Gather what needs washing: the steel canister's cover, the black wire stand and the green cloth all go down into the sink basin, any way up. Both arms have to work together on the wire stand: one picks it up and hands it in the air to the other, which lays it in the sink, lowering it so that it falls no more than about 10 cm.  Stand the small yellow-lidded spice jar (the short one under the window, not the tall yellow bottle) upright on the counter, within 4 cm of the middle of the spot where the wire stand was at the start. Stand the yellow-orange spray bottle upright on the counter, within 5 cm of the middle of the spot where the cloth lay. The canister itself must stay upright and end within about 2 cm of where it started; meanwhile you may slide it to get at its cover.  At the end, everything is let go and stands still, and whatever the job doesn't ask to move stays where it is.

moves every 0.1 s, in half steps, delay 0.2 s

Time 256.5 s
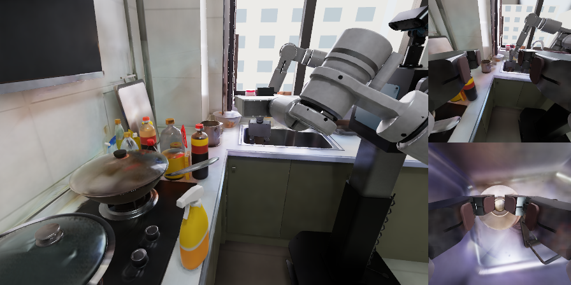C523 R589674631513591539595500469018e604500570 L537537433499514599600500501101e605545287

hold
hold
hold
hold
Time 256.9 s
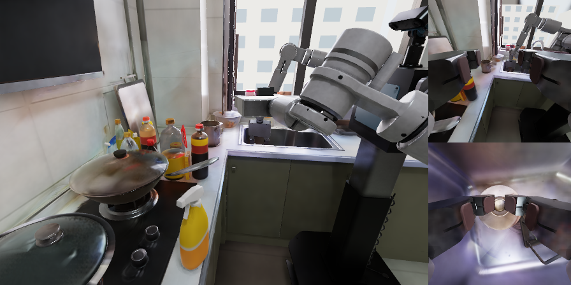C523 R589674631513591539595500469018e604500570 L537537433499514599600500501101e605545287

hold
hold
hold
R500512500
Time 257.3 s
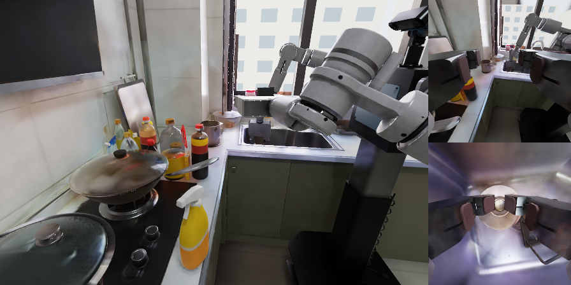C523 R589674631513591539595500469018e604500570 L537537433499514599600500501101e605545287

R502524500
R502530500
R502530500
R502522500
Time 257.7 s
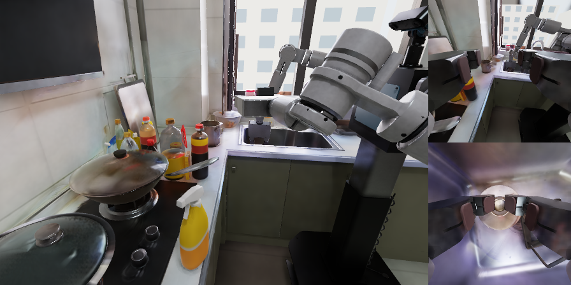C523 R589677632512591539595500469018e603502570 L537537433499514599600500501101e605545287

R500510500500500500533
R500500500500500500533
R500498500500500500510
hold
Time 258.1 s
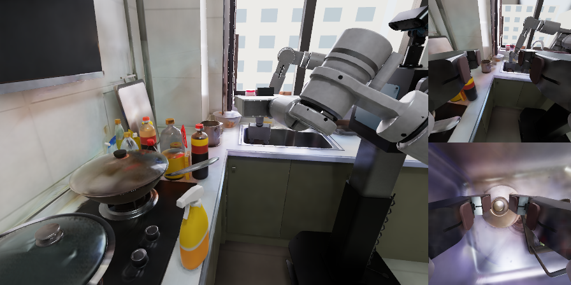C523 R589681632512591539595500469046e602505570 L537537433499514599600500501101e605545287

R498466491500500500540
R495430485500500500540
R488416481500500502525
R490418479500500502511
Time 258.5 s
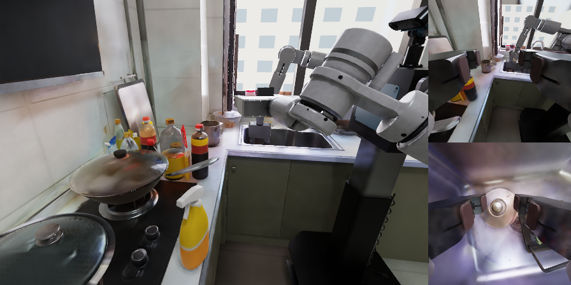C523 R590676631513591539595500469082e603501570 L537537433499514599600500501101e605545287

R490420481
R490418481
R477414462508486502500
R465412443514472501500
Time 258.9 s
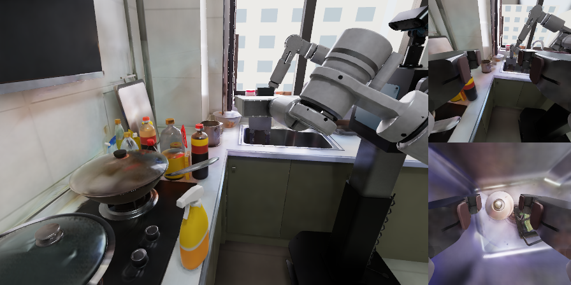C523 R588659627513591540595500469100e610487567 L537537433499514599600500501101e605545287

R461410436516466499500
R462410439516466499500
R462410439516466499500
R462410439516466499500
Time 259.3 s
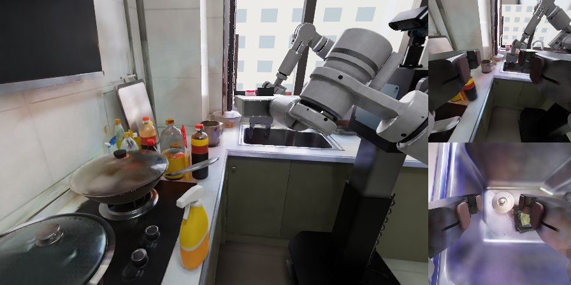C523 R582641616504587549599502488101e619475551 L537537433499514599600500501101e605545287

R462410439516466499500
R463412437518466500500
R477448462510480500500
R492484490e509492506
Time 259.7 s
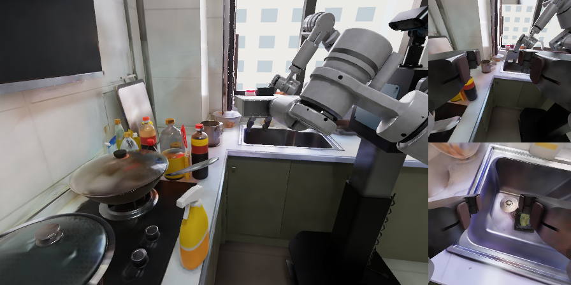C523 R576624605493581558600502509101e629468536 L537537433499514599600500501102e605545287

Re497496516
hold
hold
hold
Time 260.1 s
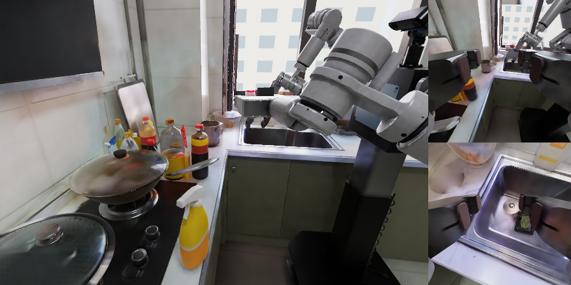C523 R572617601487578561598501519101e634465531 L537537433499514599600500501101e605545287

hold
hold
hold
hold
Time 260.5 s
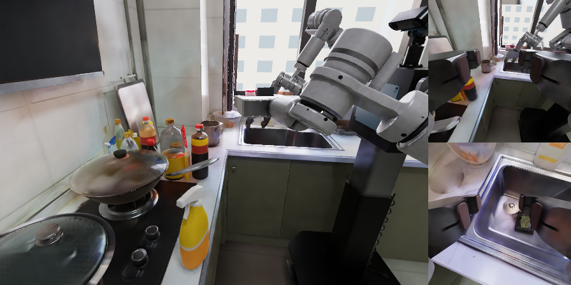C523 R573617601487578561598501519101e634465531 L537537433499514599600500501101e605545287

hold
hold
hold
hold
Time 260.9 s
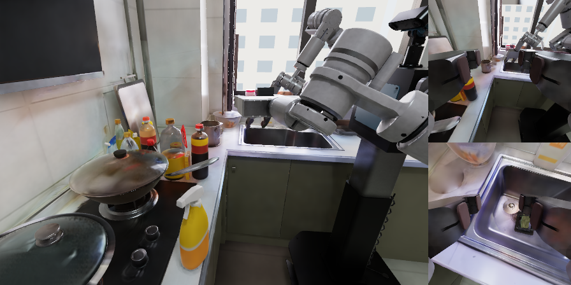C523 R573617601487578561598501519101e634465531 L537537433499514599600500501102e605545287

hold
hold
hold
hold
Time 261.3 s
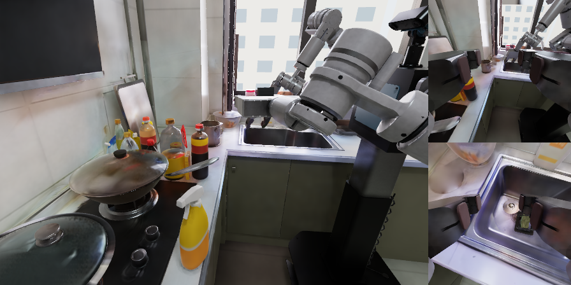C523 R573617601487578561598501519101e634465531 L537537433499514599600500501101e605545287

hold
hold
hold
hold
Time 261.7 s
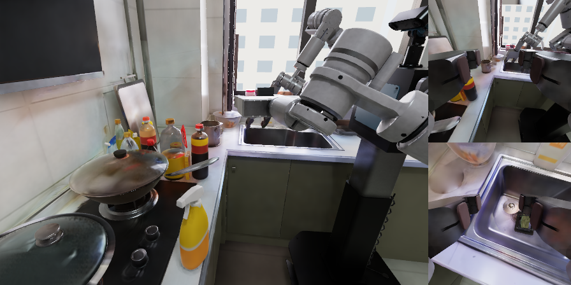C523 R573617601487578561598501519101e634465531 L537537433499514599600500501101e605545287

hold
hold
hold
hold
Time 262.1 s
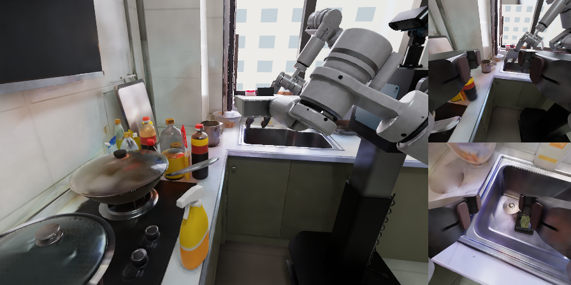C523 R573617601487578561598501519101e634465531 L537537433499514599600500501102e605545287

hold
hold
hold
hold
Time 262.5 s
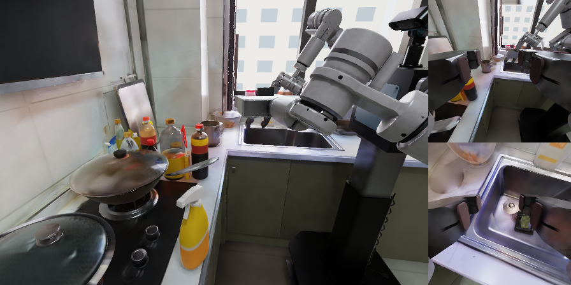C523 R573617601487578561598501519101e634465531 L537537433499514599600500501101e605545287

hold
hold
hold
hold
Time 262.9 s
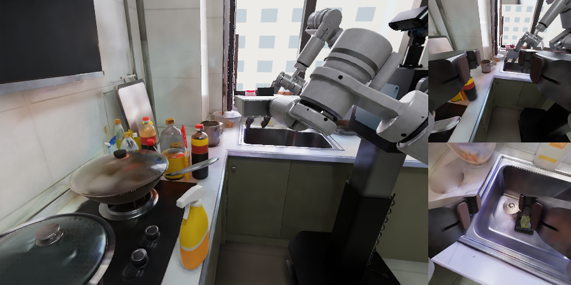C523 R573617601487578561598501519101e634465531 L537537433499514599600500501101e605545287

hold
hold
hold
hold
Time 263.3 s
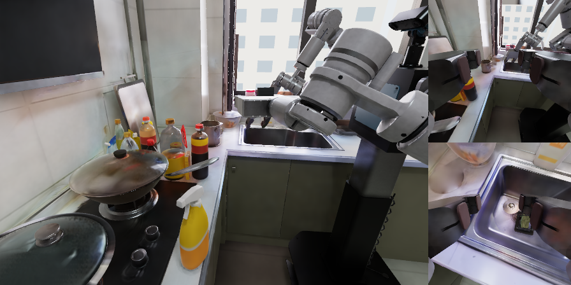C523 R573617601487578561598501519101e634465531 L537537433499514599600500501101e605545287

hold
hold
hold
hold
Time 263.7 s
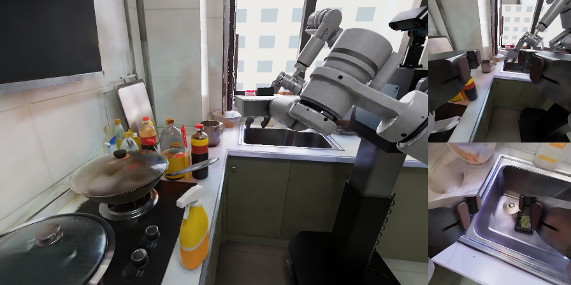C523 R573617601487578561598501519101e634465531 L537537433499514599600500501101e605545287

hold
hold
hold
hold
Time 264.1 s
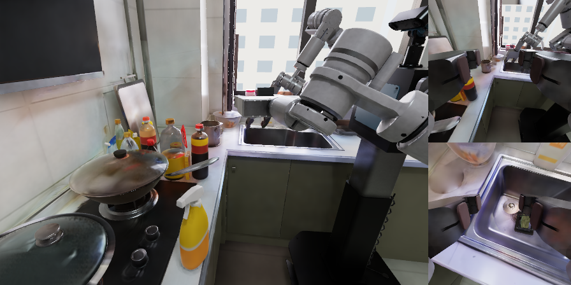C523 R573617601487578561598501519101e634465531 L537537433499514599600500501101e605545287

hold
hold
hold
hold
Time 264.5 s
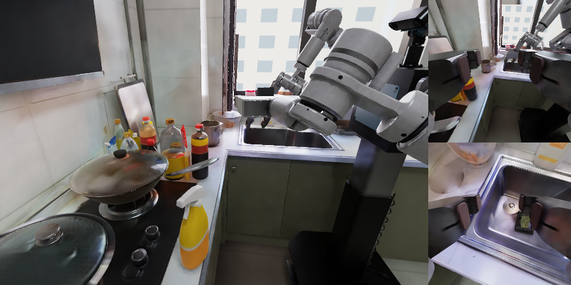C523 R573617601487578561598501519101e634465531 L537537433499514599600500501101e605545287

hold
hold
hold
hold
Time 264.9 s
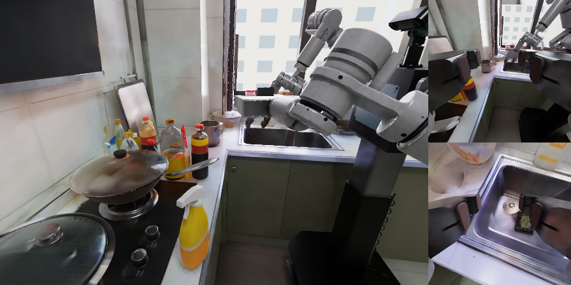C523 R573617601487578561598501519101e634465531 L537537433499514599600500501101e605545287

hold
hold
hold
hold
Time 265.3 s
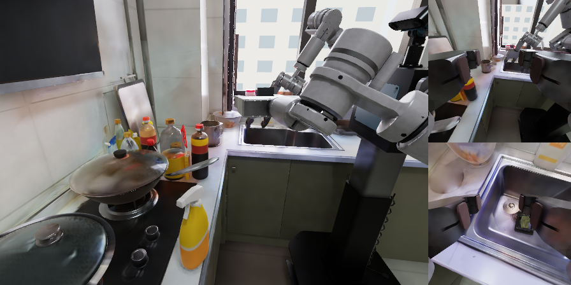C523 R573617601487578561598501519101e634465531 L537537433499514599600500501101e605545287

hold
hold
hold
hold
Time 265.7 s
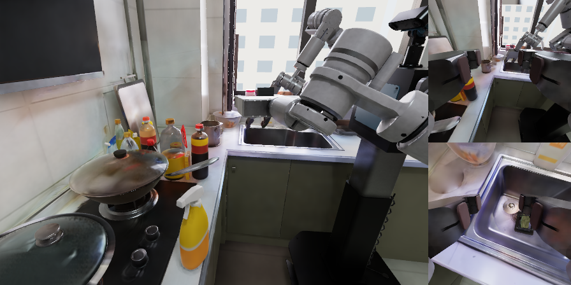C523 R573617601487578561598501519101e634465531 L537537433499514599600500501101e605545287

hold
hold
hold
hold
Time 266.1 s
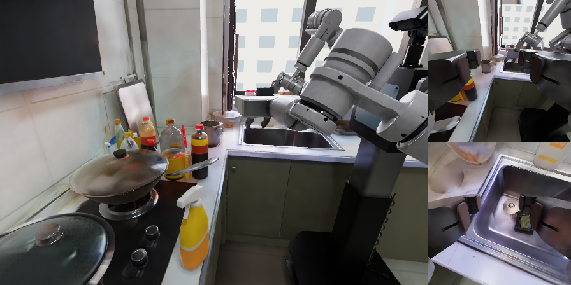C523 R573617601487578561598501519101e634465531 L537537433499514599600500501101e605545287

hold
hold
hold
hold
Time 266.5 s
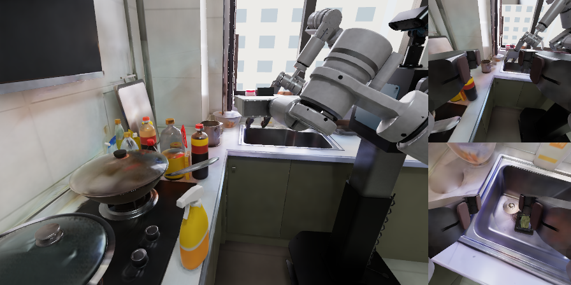C523 R573617601487578561598501519101e634465531 L537537433499514599600500501102e605545287

hold
hold
hold
hold
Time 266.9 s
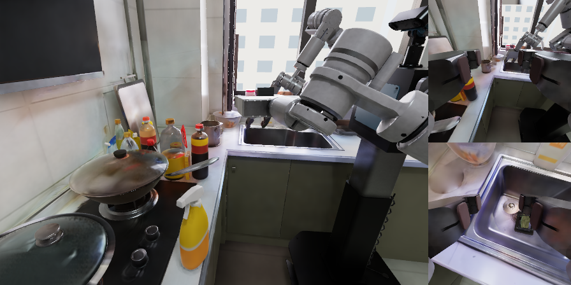C523 R573617601487578561598501519101e634465531 L537537433499514599600500501101e605545287

hold
hold
hold
hold
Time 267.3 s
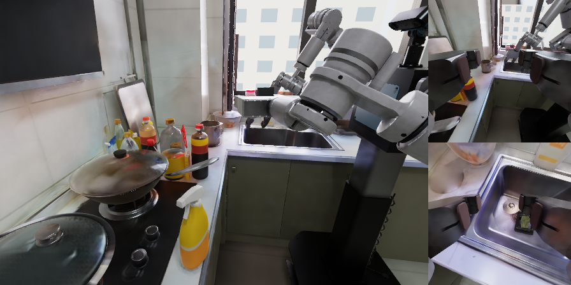C523 R573617601487578561598501519101e634465531 L537537433499514599600500501101e605545287

hold
hold
hold
hold
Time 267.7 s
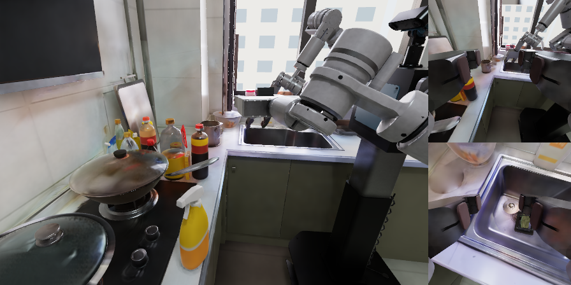C523 R573617601487578561598501519101e634465531 L537537433499514599600500501102e605545287

hold
hold
R497502497502498498500e496504499
R484506488505492497500e486512499
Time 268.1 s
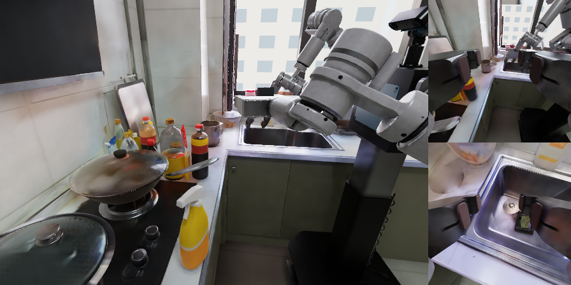C523 R573617601487578561598501519101e634466532 L537537433499514599600500501101e605545287

R464512476508486493500e473522500
R447518462510478490500e459534499
R428524443513470488500e449544499
R413526428515468489500e441556499
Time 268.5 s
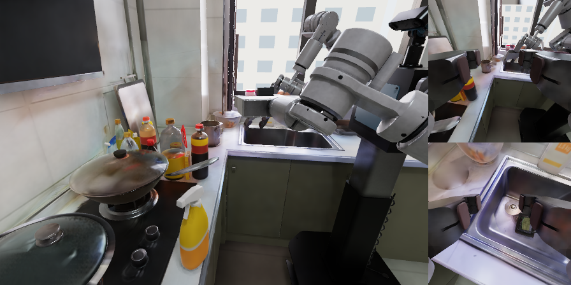C523 R567618598485576564597497526101e630469532 L537537433499514599600500501101e605545287

R399530410516466491500e434568500
R390532394515464495500e434578500
R386532383512466501500e436586501
R388526377511470506500e438594501
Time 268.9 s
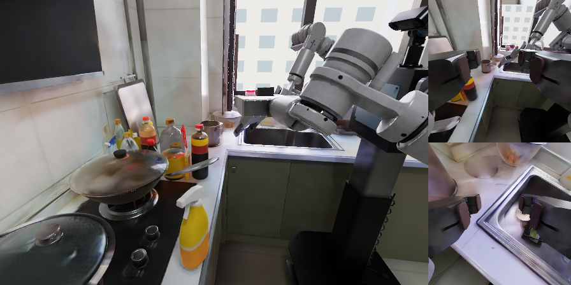C523 R547622583474569568587486548101e618481532 L537537433499514599600500501102e605545287

R391520380508474510500e442602502
R403514389507482514500e451608502
R417506410506490518500e457614499
R435502433504496519500e465612501
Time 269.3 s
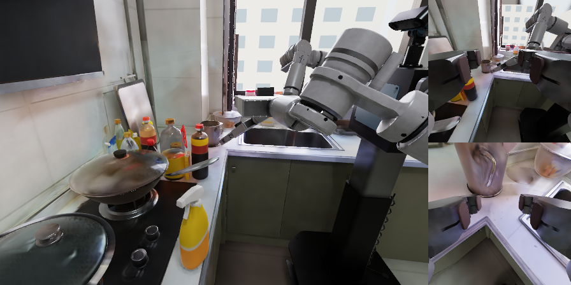C523 R521625558455560566576487564101e605501532 L537537433499514599600500501101e605545287

R451498461506502520500e475610501
R468498487506508518500e482608498
R486500507507514516500e490600498
R501500523507516514500e497590497
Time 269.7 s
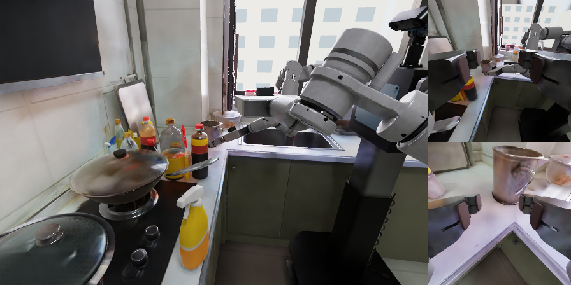C523 R507622547445549568576494565101e599524532 L537537433499514599600500501101e605545287

R512502529508514512500e500576500
R516502532506514510500e502562502
R515502526505512505500e504546501
R511504515503506503500e502524498
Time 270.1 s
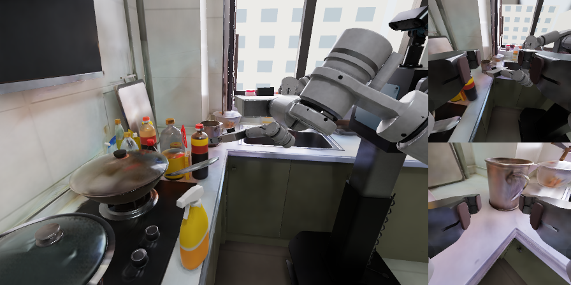C523 R507620552448538576583500556101e598541532 L537537433499514599600500501101e605545287

R505504505e500508502
hold
hold
hold
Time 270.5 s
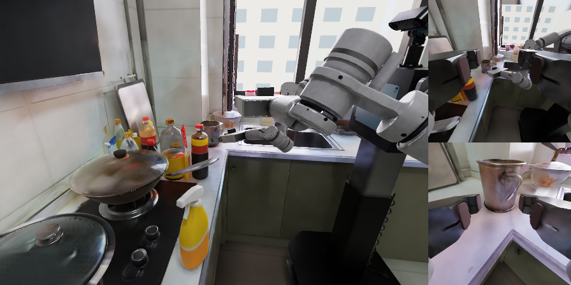C523 R508621554451536579585501553101e598546532 L537537433499514599600500501101e605545287

hold
hold
hold
hold
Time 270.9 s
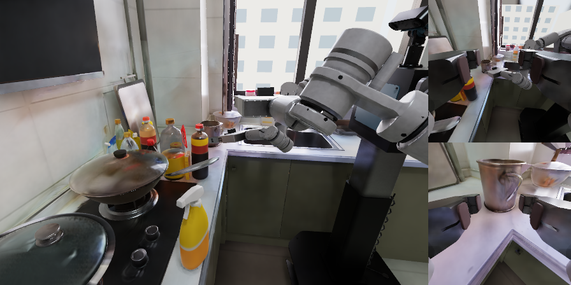C523 R508621555451536579585501553101e598546532 L537537433499514599600500501101e605545287

hold
hold
hold
hold
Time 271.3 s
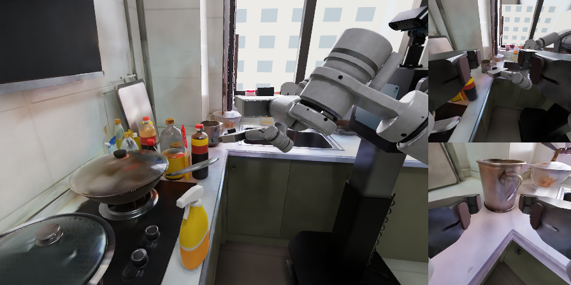C523 R508621555451536579585500553101e598546532 L537537433499514599600500501101e605545287

hold
hold
hold
hold
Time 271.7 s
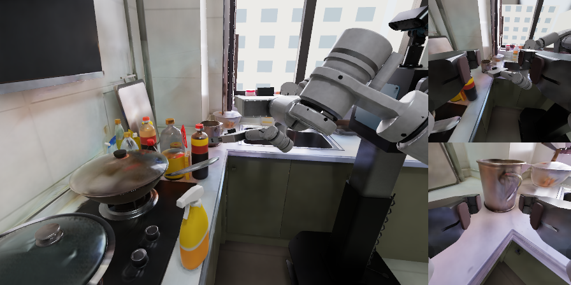C523 R508621555451536579585500553101e598546532 L537537433499514599600500501101e605545287

hold
hold
hold
hold
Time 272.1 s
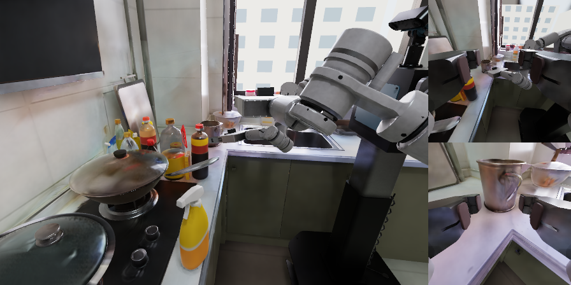C523 R508621555451536579585500553101e598546532 L537537433499514599600500501101e605545287

hold
hold
hold
hold
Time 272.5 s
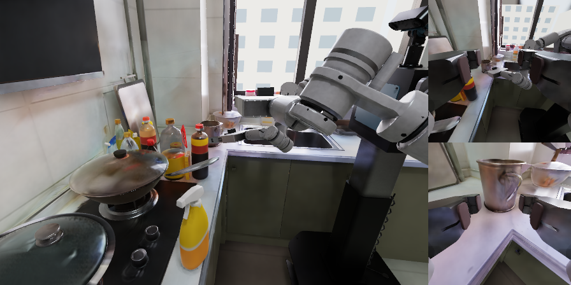C523 R508621555451536579585500553101e598546532 L537537433499514599600500501101e605545287

hold
hold
hold
hold
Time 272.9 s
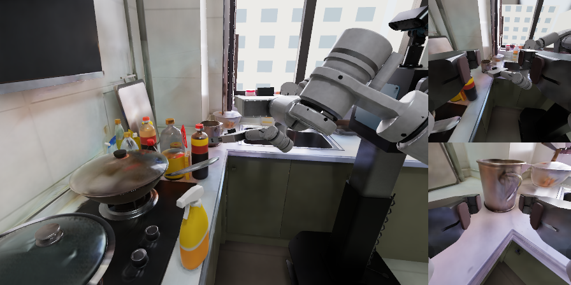C523 R508621555451536579585500553101e598546532 L537537433499514599600500501101e605545287

hold
hold
hold
hold
